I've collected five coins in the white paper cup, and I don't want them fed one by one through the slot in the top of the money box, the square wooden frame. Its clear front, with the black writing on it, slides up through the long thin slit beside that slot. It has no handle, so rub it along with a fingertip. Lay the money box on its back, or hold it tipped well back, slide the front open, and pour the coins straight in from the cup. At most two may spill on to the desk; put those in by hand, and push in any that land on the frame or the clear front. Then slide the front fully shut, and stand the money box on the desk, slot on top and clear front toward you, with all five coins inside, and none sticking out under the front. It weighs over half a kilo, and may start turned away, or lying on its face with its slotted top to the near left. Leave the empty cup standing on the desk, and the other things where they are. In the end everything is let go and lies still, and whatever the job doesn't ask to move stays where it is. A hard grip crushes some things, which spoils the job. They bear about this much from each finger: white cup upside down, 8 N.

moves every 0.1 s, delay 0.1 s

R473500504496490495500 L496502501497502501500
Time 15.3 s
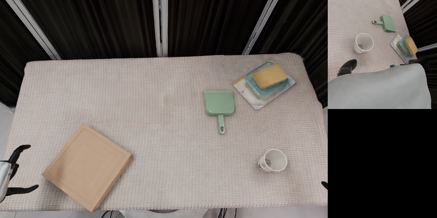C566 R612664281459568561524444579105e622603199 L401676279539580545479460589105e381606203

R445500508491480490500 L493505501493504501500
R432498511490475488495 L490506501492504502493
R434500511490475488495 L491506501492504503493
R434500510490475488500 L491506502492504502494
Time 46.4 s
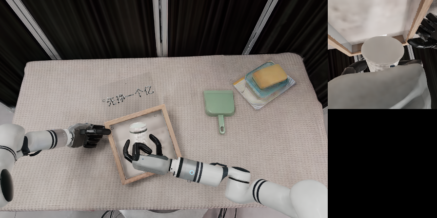C566 R479681301466539586406481471062e575632251 L450700314599509505490595529043e422606258

R495501493506500501500
R498501496
hold
hold
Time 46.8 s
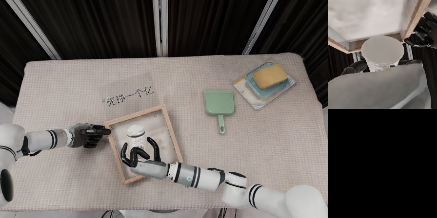C566 R477681299465532588406482470062e574635249 L450700314599509505490595529043e422606258

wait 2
R502495507486500499500
R504491514472500497500
R508486523470501496500
R507487522470500496500
R508487520471500496500
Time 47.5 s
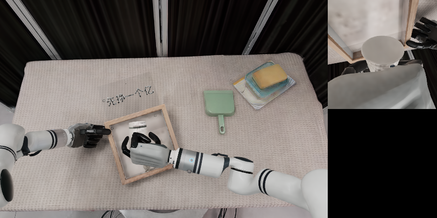C566 R479678304467566568406474479062e576620257 L450700314599509505490595529043e422606258

R511487520472501496500
R526490513472506500500
R539493506473510503500
R552499501472514505500
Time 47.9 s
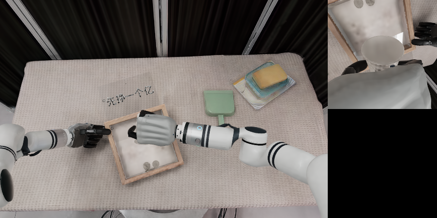C566 R486674310471590533405470498062e575604262 L450700314599509505490595529043e422606258

R557499499472517506500
R559500498472518506500
R559499498472517506500
R559500498472517506500
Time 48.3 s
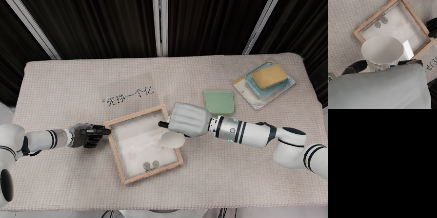C566 R509674309466594498411469534062e585598258 L450700314599509505490595529043e422606258

R560501499473517506500
R561504496475519508500
R563508492477521509500
R563515486482525511500
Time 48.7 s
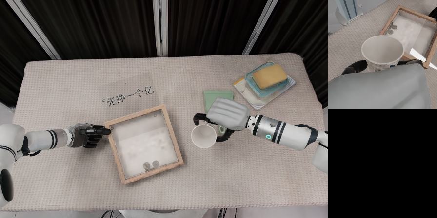C566 R533675307452583472428481567062e594596253 L450700314599509505490595529043e422606258

R562520484488528512500
R559524479489530515500
R558524479491531515500
R556525477492531515500
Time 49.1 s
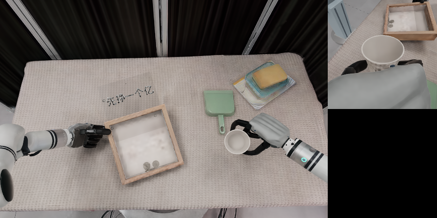C566 R559683301428567482464486592062e607604240 L450700314599509505490595529043e422606258

R556525478492531515500
R555525479492530515500
R554525480493529514500
R537527486495520510500
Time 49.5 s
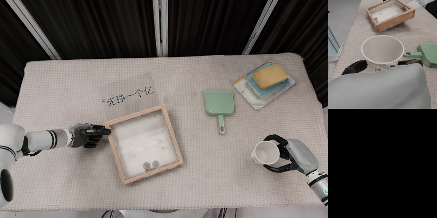C566 R582693293414550510509495600062e614615225 L450700314599509505490595529043e422606258

R521529491497511506500
R507526496499504502500
R501525498
R498514500
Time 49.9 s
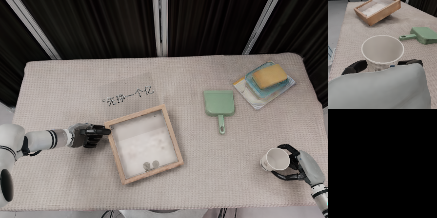C566 R591704290413544521524500597062e612626218 L450700314599509505490595529043e422606258

R497505499
R500500500500500500536
R500500500500500500536
R500500500500500501517
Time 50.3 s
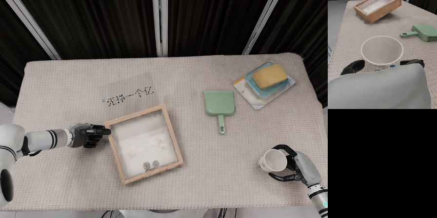C566 R590707290413544521523500597080e610630218 L450700314599509505490595529043e422606258

hold
hold
hold
hold
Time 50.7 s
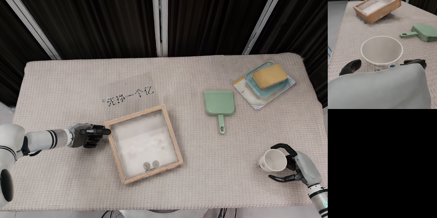C566 R590707290412544521523500597088e611629218 L450700314599509505490595529043e422606258

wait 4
R506481498
R512462497
R506451502503498495496
R492451505505496493500
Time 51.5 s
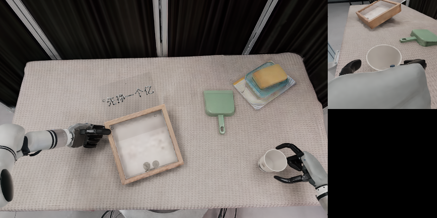C566 R591698288413544520522500597088e615620219 L450700314599509505490595529043e422606258

R464462511507492490486
R445475517509489485487
R432479518509488486482
R435479518509488486487
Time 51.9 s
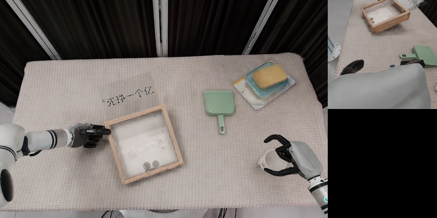C566 R574684292420558515507485599072e617607223 L450700314599509505490595529043e422606258

R435484518509488486485
R434489518509488485490
R433497515509487485489
R433502515509486485492
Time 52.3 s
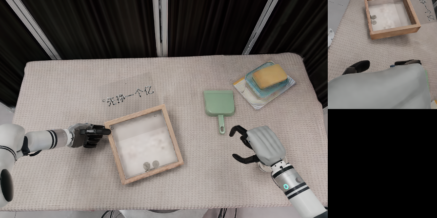C566 R547680299435575512484471594049e612606233 L450700314599509505490595529043e422606258

R433504514509486485489
R433504514509486485493
R433505513509486485490
R434505514509487484492
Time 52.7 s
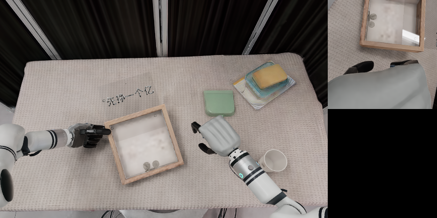C566 R521682304453587513458465583032e599611246 L450700314599509505490595529043e422606258

R432505513509486484490
R432505513509486484493
R433505512509486484491
R433505512509486484493
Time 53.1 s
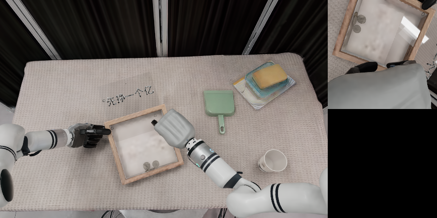C566 R494685310473594519434467567015e578612259 L450700314599509505490595529043e422606258

R439508511508487485500
R443511510507488486500
R463516508505492491494
R479520505502496496494
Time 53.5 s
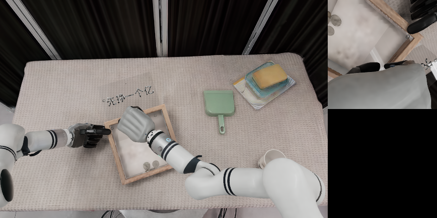C566 R472688316488595528418475551004e556612262 L450700314599509505490595529043e422606258

R492523504
R495521503
R498513501
R500505499
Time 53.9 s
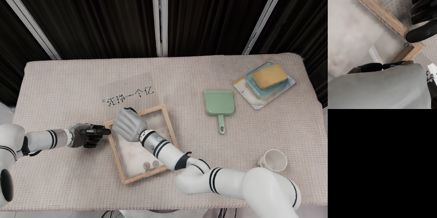C566 R468696318490595529417476550000e550619260 L450700314599509505490595529043e422606258

hold
hold
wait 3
R500501501
hold
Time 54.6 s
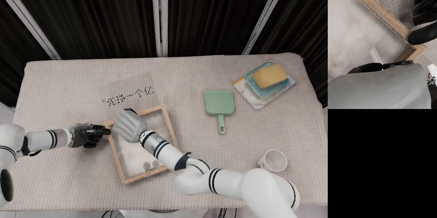C566 R468697318490595529416476549000e549619260 L450700314599509505490595529043e422606258

hold
hold
R499507501
R499508502
R503509490
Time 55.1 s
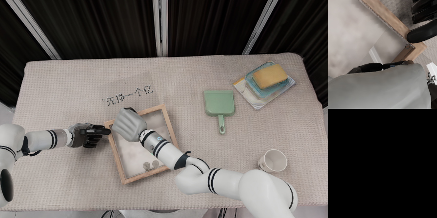C566 R467697319489595530417475549000e549620259 L449700314599509506490595529043e422606258

R507511479
R509512475
R509511475 L502499500
R509511476
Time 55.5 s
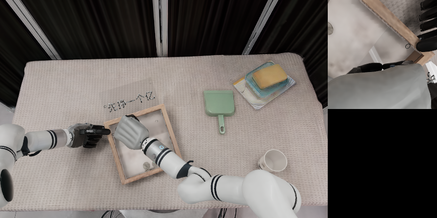C566 R469699312489595531416475549000e552622259 L449700314599509506490595529043e422606258

R508510477
R508510476
R508511476
R508511477
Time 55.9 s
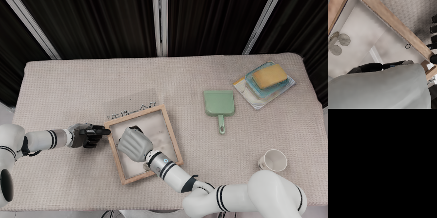C566 R473702304490595530416475549000e555623259 L449700314599509505490595529043e422606258

R508511476
R505509484
R504508486
R505508483
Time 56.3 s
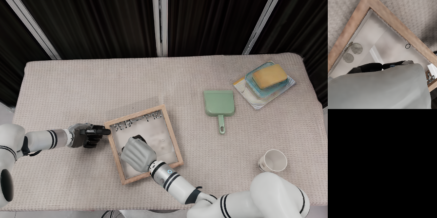C566 R475704297489595530417475549000e557626258 L449700314599509505490595529043e422606258

R505509483
R503507489
R503506490
R503506489
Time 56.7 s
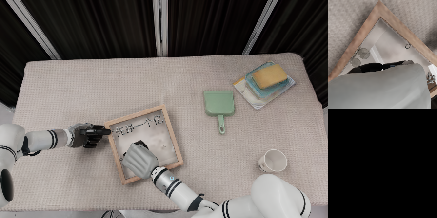C566 R476705293489595530417475549000e558627257 L449700314599509505490595529043e422606258

R503506490
R503506490
R503506490
R503506490
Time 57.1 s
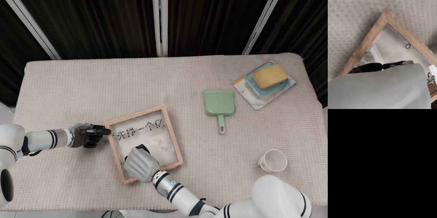C566 R477706290489595530417475549000e558628256 L450700314599509505490595529043e422606258

R502505493
R501504495
R501504496
R501504496
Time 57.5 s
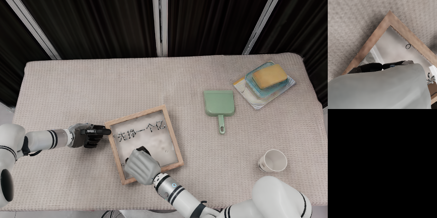C566 R478706289490595530417475549000e560628256 L450700314599509505490595529043e422606258

R501505496
R500500500500500500500
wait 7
R508483496
R515466493
R529460500499501501514
R539462503498500501508
R552471506497499500512 L503493501505502501490
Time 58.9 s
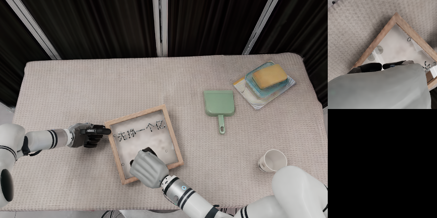C566 R486694285489596527416476549003e568618259 L450700314599508505490595529043e422605258

R559478508495498500512 L506486502509505503490
R563483509494498499519 L509479504513506504490
R563482508495497498515 L511475504517507504490
R563482507495497498520 L510475500517506503490
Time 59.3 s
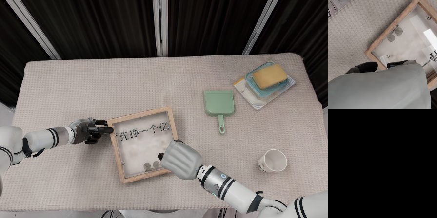C566 R509685288487598517415480549020e587599257 L454693314599513497490589545043e420598258

R563483507496497498515 L508475497516506502490
R564483508496496498520 L506477493516505501490
R564483507496496498516 L507477491517504500490
R538490505500496497509 L505479487517503499490
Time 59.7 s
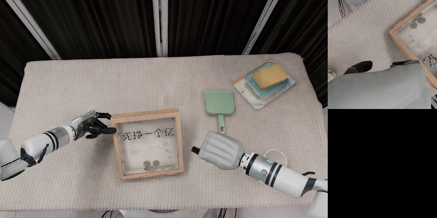C566 R534678291486599506414485548043e598583249 L458684312597521489492572569043e411590253

R511497501502498498500 L504480485518503499490
R499498499 L502482481518501498490
L501483479518500498490
L499486476518499498490
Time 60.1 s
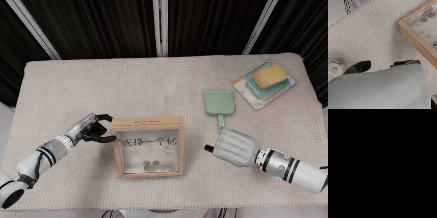C566 R540676291488599506412486546046e599580246 L460676305596526489496550586043e401591245

L499488473519499498490
L500492469519499497490
L501494467519499497490
L502497469517498498490
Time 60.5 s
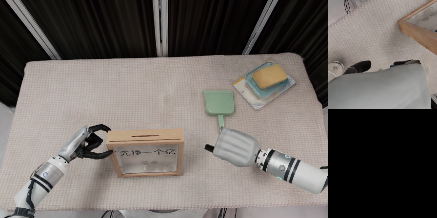C566 R540676291488599507412486546046e599580246 L459672294596529498495523597043e394601237

L503498472515498498490
L503500475513498498490
L503501476512499498490
L503500485506500498540
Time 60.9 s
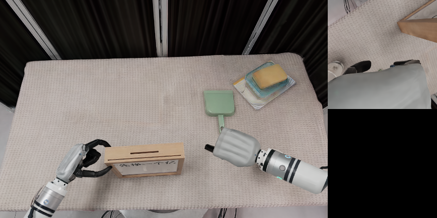C566 R540676291488599507412486546046e599580246 L459673284595529507493501600043e390614229

L504499493501500499540
L503499496500500499529
L502501497500500499507
L502502497
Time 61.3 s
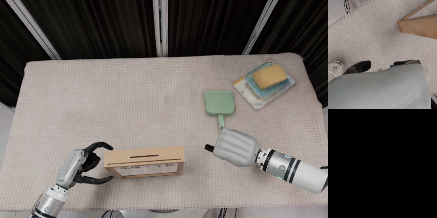C566 R540676291488599507412486546046e599580246 L459672282596528509491497600072e390618226

L503502497
L502502498
L501501498
hold
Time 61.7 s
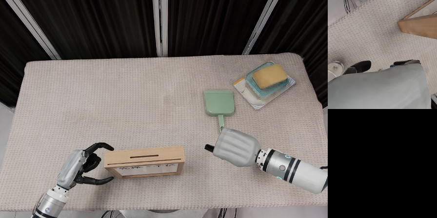C566 R540676291488599507412486546046e599580246 L459672282596528509492497600072e390618226

hold
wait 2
L491495499500501500506
L481491499500500500506
L474489500500499501506
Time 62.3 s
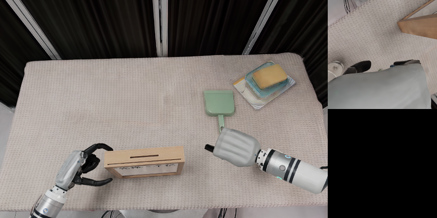C566 R540676291488599507412486546047e599580246 L458671281596527508493498600074e390616226

L475489499500500501505
L475489500501500501506
L475489500501500501506
L475489499500500502506
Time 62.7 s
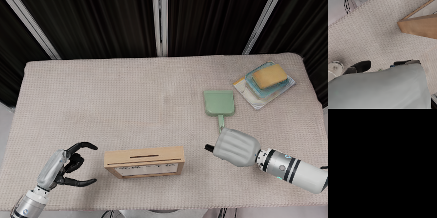C566 R540676291488599507412486546047e599580246 L448666280596526508492498600078e387610224

L475489499500500502505
L485493500
L495498500
hold
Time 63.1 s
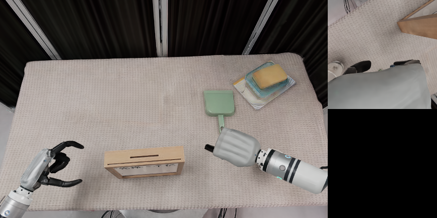C566 R540676291488599507412486546047e599580246 L441663280596528508492498600080e385605222

hold
hold
hold
hold
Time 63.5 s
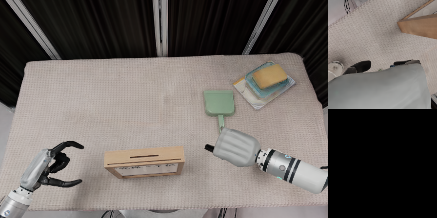C566 R540676291488599507412486546047e599580246 L441663280596528508492498600080e385604222

hold
hold
hold
hold
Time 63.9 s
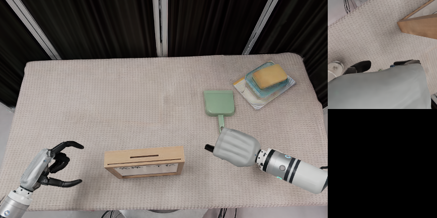C566 R540676291488599507412486546047e599580246 L441663280596528508492498600080e385604222

hold
hold
hold
hold
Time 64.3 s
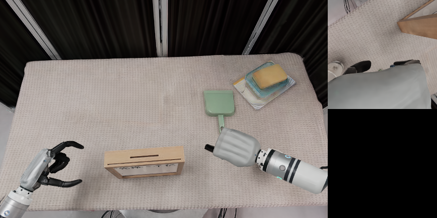C566 R540676291488599507412486546047e599580246 L441663280596528508492498600080e385604222

done
